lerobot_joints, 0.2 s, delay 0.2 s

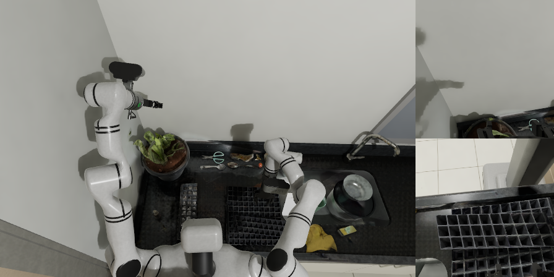R joints 65 77 -121 -48 -90 -111 29, 302 -250 184, -37 4 -93, 8 100 1, 46. L joints -126 -57 86 0 143 99 -171, 520 220 592, 61 -9 -79, -15 -99 0, 62. Camera -91 -10 1283, 56 2 -83, 3 -100 0
{"right_j1.pos": 64.9, "right_j2.pos": 76.5, "right_j3.pos": -121.0, "right_j4.pos": -48.4, "right_j5.pos": -89.8, "right_j6.pos": -111.4, "right_j7.pos": 28.6, "right_grip.pos": 74, "left_j1.pos": -126.1, "left_j2.pos": -56.8, "left_j3.pos": 86.2, "left_j4.pos": -0.3, "left_j5.pos": 142.9, "left_j6.pos": 99.3, "left_j7.pos": -170.7, "left_grip.pos": 100}

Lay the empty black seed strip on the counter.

{"right_j1.pos": 60.1, "right_j2.pos": 75.7, "right_j3.pos": -120.5, "right_j4.pos": -56.6, "right_j5.pos": -89.3, "right_j6.pos": -109.9, "right_j7.pos": 32.5, "right_grip.pos": 73, "left_j1.pos": -126.1, "left_j2.pos": -56.8, "left_j3.pos": 86.2, "left_j4.pos": -0.3, "left_j5.pos": 142.9, "left_j6.pos": 99.3, "left_j7.pos": -170.7, "left_grip.pos": 100}
